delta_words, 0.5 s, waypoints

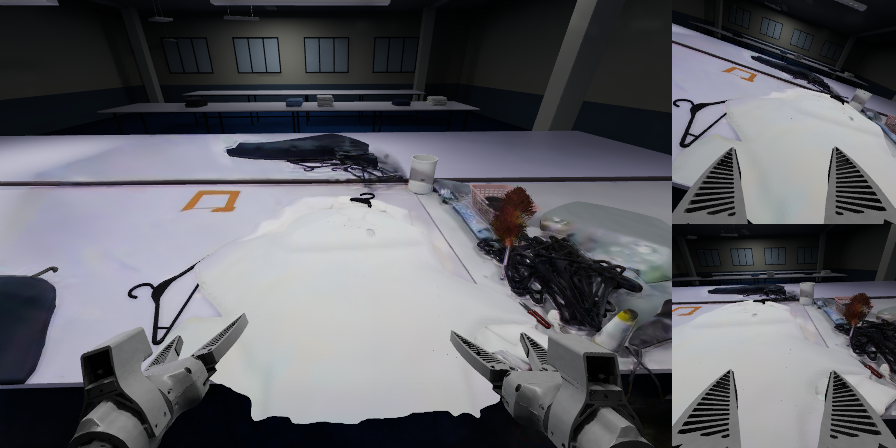R 280 434 323, -1 40 92, 100 3 -1, 119. L -232 422 331, 0 38 93, 94 -30 12, 119. Base. Head 0 30. Camera 687, 0 51 86, 100 0 0

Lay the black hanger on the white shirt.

R down 1 tipaway 0 L right 0 B524499500
